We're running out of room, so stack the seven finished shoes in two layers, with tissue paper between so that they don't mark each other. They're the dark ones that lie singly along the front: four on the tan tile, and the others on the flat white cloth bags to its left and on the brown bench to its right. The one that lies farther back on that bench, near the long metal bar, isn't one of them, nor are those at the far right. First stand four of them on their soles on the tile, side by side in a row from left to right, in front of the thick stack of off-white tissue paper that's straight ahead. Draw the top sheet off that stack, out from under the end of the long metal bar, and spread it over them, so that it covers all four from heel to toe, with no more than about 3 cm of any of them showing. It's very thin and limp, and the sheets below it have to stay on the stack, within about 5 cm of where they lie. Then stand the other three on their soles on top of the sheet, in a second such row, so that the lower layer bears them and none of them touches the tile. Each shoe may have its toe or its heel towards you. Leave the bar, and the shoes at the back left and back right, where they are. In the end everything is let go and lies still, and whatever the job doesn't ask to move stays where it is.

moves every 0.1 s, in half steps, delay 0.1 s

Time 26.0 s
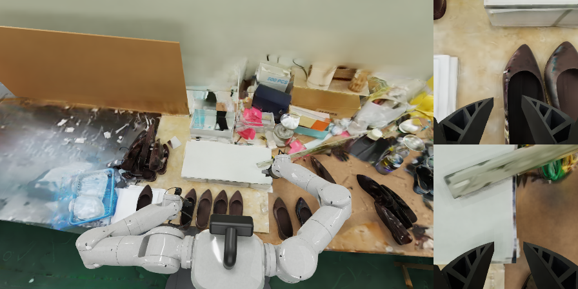C558 R584812391502597523600499493036e613707319 L452810353503592539600500490043e391723282

hold
L500502503e502504501
L502506504498500499500e503506505
L503512508496500499500e504510511
L507516514493498496500e506514518
L509516523494498495500e509516523
L511518530494500495500e511516530
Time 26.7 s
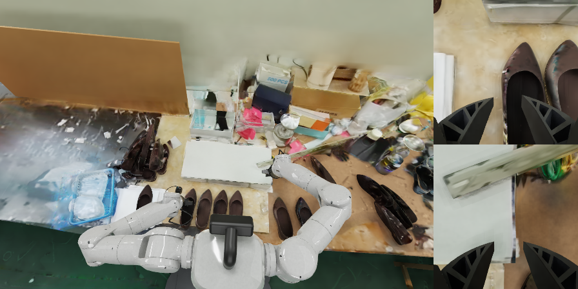C558 R584812391502597522600499493036e613707319 L452813355505594535600498491044e392725285

L516520534492500494500e513518537
L517516541492500494500e516516546
L519512548491500495500e517512554
L520506554491502495500e519506561
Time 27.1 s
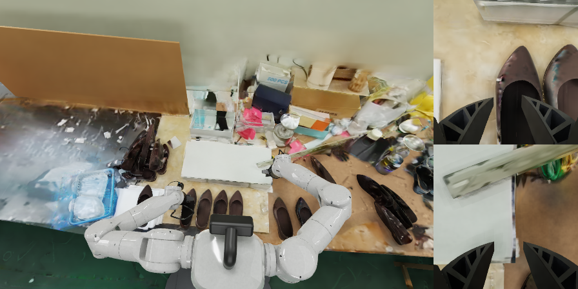C558 R584812391502597522600499493036e613707319 L456818362509596526599493492044e395727294

L519500564494504495500e519500564
L514494570494504498500e521492565
L509486573e523484569
L505476578499502502500e521474568
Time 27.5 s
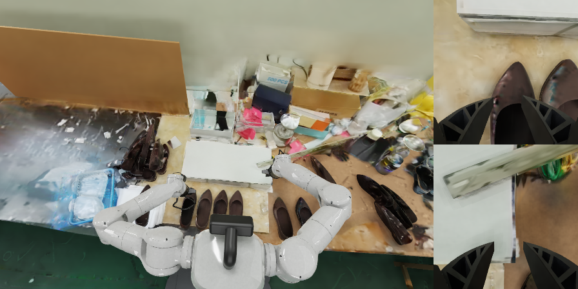C558 R584812391502597522600499493036e613707319 L458818373511597521599491490044e399725306

L496470578497502503500e522468566
L490460583499502504500e522462563
L481454584502500507500e522456558
L478448581503500508500e520452551
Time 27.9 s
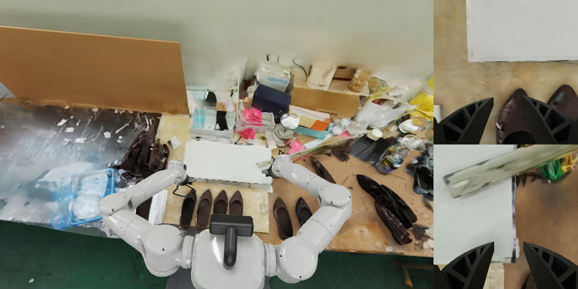C558 R584812391502597522600499493036e613707319 L455813386508598519599493490044e402719316

L475444576505500507500e518450544
L472444570505498507500e516452534
L471448562505496507500e515456529
L478454550503496505500e512464523
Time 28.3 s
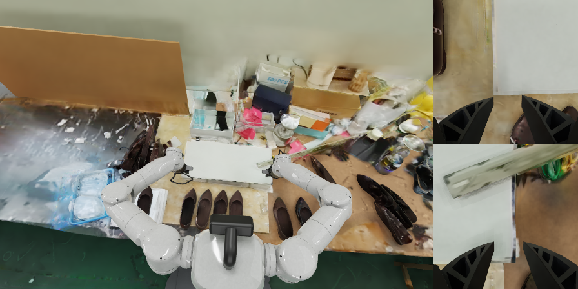C558 R584812391502597522600499493036e613707319 L449802400503598521600498492044e405710323

L483462535e508472515
L489476522e505482510
L497490510e502492504
hold
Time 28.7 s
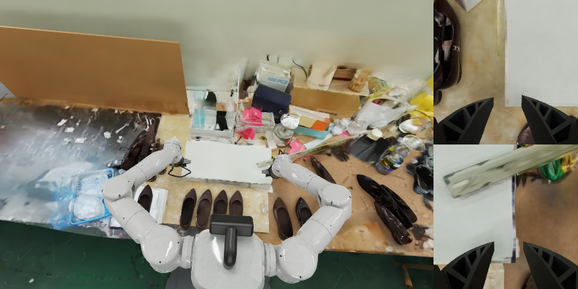C558 R584812391502597522600499493036e613707319 L447798403502598522600499493044e407707325

hold
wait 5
R502504501 L498512499
R500510503 L497526500502500501500
R500516506 L498538499
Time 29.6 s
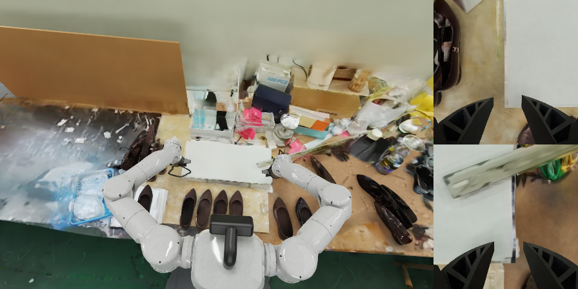C558 R584813392502597522600499493036e612707319 L447800404502597523600500493044e407707326

R498516506 L500534497
R500516506 L498534499
R500518506 L500534500
R500518506 L500536497e511502509
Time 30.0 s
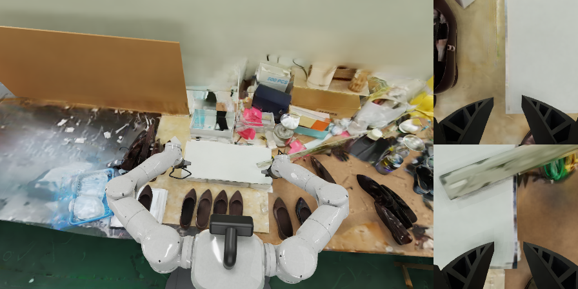C558 R584816393502597522600500493036e611709320 L447806404502597523600500493044e408709327

R500518506 L498532499e511500509
R502516504 L497522503
R500514503499500502500 L499520504
R500514503 L500524500
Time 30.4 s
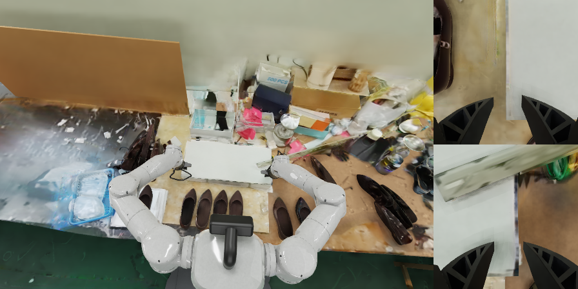C558 R583819394501598522600500493036e609711321 L447812404502597523600500493044e410711328

R502516504 L498526499
R500516503 L500524500
R500514503 L500524500
R500514503 L500522500
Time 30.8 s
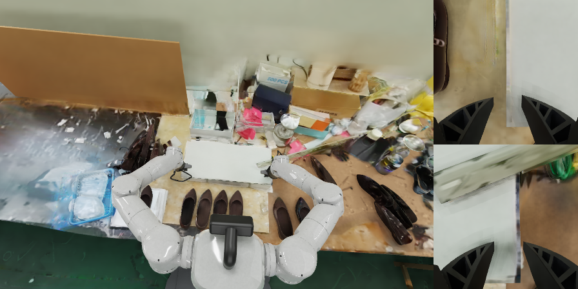C558 R583821394501598522600500493036e608712322 L447816405502597523600500493044e412713329

R503514503 L501520498
R502514501 L500520500
R502514501 L500518500
R502514501 L500518500
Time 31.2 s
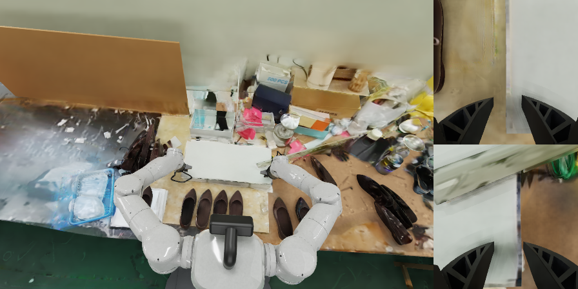C558 R583822395501598522600501493036e607713323 L447819405502597523600500493044e413714330

R501514498 L498518499
R501514496 L498518496
R501514496 L499516492
R501514493 L499516489
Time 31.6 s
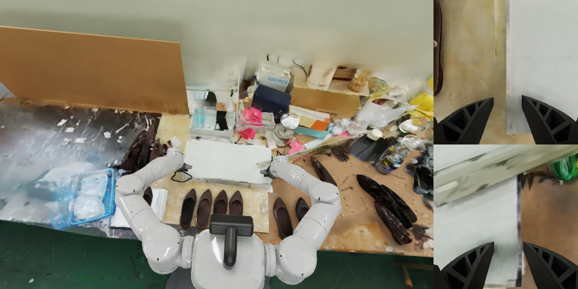C558 R583823396501597522600501493036e607713323 L447820406502597523600499493044e414714330

R501514490 L499516489
R501512490 L498516487
R502508488 L499512486
R500504487 L499508486
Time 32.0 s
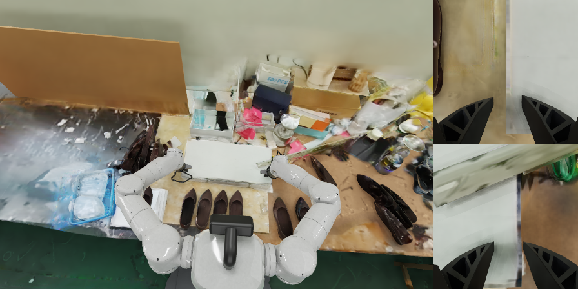C558 R583823396501597523600501493036e607713323 L447820406502597524600500493044e413714330

R500504487 L499504486
R501504490 L499504486
R501506490 L499506486
R501506493 L498506487
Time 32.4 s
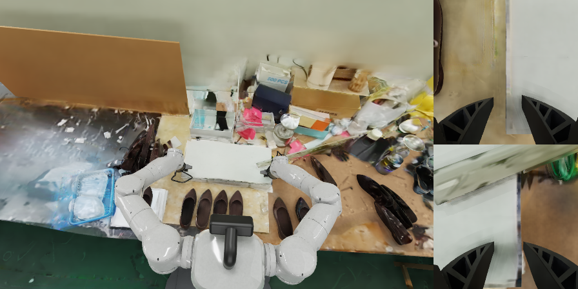C558 R583822395501597523600501493036e607713323 L447819405502597524600500493044e413714330

R501506493 L498506490
R501506493 L498506490
R500500500 L500500500500500500500
hold
hold
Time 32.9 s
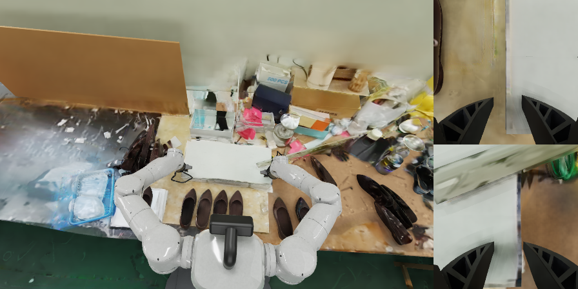C558 R583822395501598522600500493036e607713323 L447819405502597524600500493044e413714330

hold
hold
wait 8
R500500500502500501464 L500502500500500500460
R500500500502500501464 L500502500500500500460
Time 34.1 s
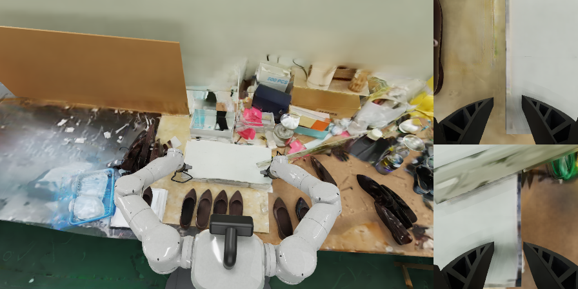C558 R583822395500598522600501493023e607713323 L448819405502597524600499493031e413714330

R504500498501500498477 L496502499500500500469
R504500498501500498492 L496502499500500500489
R503500500500500500492 L500502497500500500493
R503500500500500500492 L500502497499500502493
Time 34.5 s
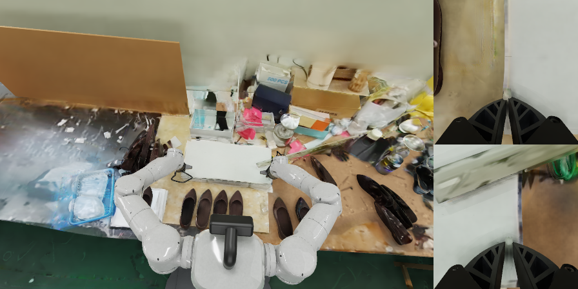C558 R583822395501597523600501493009e607713323 L447819406502597524600499493008e413714330

L500500497499500502493
hold
hold
hold
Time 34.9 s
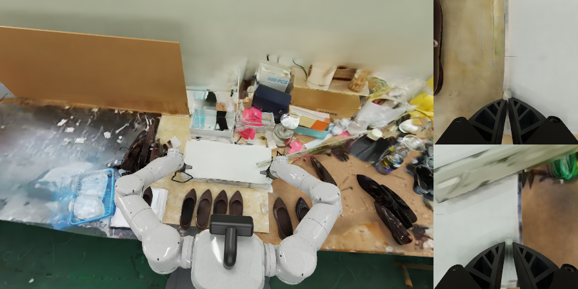C558 R583822395501597523600500493009e607713323 L447819405502597524600500493008e412714330

R502502501
R500500500 L500500500
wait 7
R488496498 L488496498
R477492496 L478492495
R470490498 L471490494
R472486492 L474486491
R478484486 L479482485
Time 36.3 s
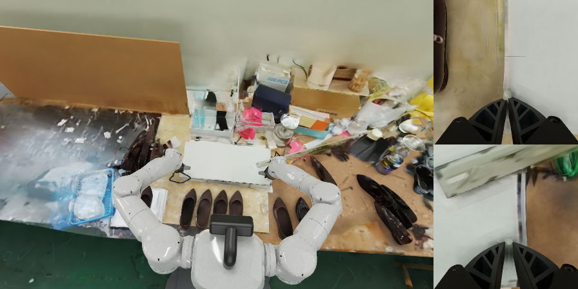C558 R580821393502597522600500493009e608712322 L444818403502597523600500493008e410713328

R479482482 L482482482
R477482483 L480482483
R477480483 L480480483
R479480482 L482480484
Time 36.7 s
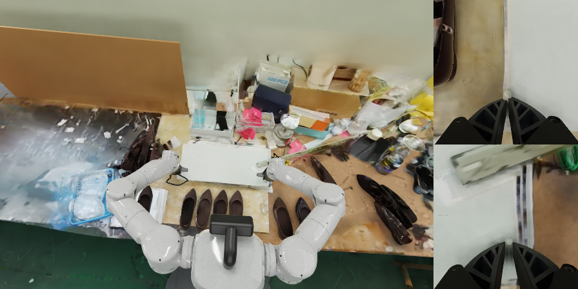C558 R576818388502598522600500493009e610710320 L440815398502597523600500492008e406711324

R482484487 L485482487
R483486486 L486486486
R487486481 L489488482
R485486477 L490490478
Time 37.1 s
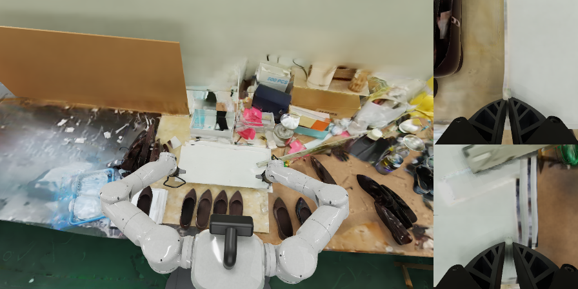C558 R574816384502597522600500493008e613709318 L439814394502597523600500492008e402709320

R487486476 L488490477
R487486476 L488490477
R487486476 L488490477
R487486476 L490490478
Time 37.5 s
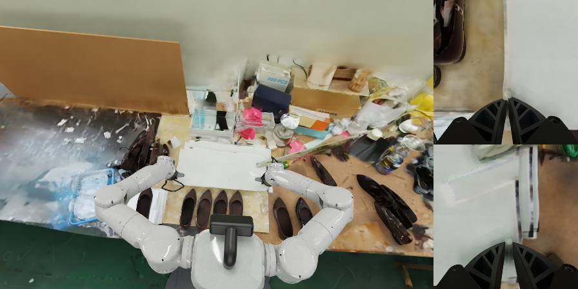C558 R573814380502597522600500493008e615708316 L437813389502597523600500492008e399708316

R487490484 L490492487
R490492484 L493492486
R490492478 L493492481
R489492472 L492494475
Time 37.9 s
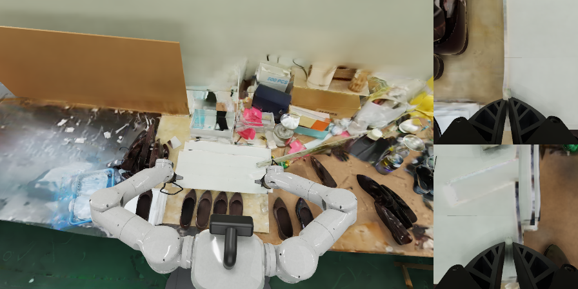C558 R572813375502597522600500493008e617707314 L436812384502597523600500492008e397707312

R489492472 L491494477
R491492474 L492494475
R491492474 L492494475
R491492474 L494496474
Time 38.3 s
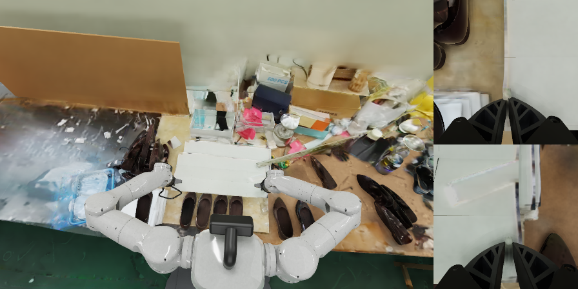C558 R571812368502597522600500493008e619706311 L435812378502597523600500492008e394706308

R491494482 L493496484
R491496482 L494496482
R491496479 L494496479
R492498472 L494498474
